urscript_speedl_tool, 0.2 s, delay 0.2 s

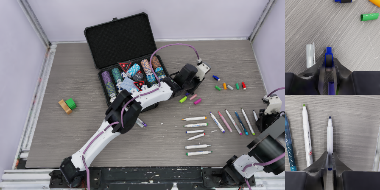R 488 928 390, -5 70 71, 99 -4 10, 8. L 232 927 591, 65 56 52, 62 1 -78, 12. Camera 951, -3 86 50, 100 3 0

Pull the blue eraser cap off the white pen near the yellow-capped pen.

speedl(in_tool([0.003, -0.001, -0.001, 0.00, 0.00, 0.00]), a=5) # right
rq_move(255) # right
speedl(in_tool([-0.007, -0.001, 0.001, 0.00, 0.00, 0.00]), a=5) # left
rq_move(255) # left
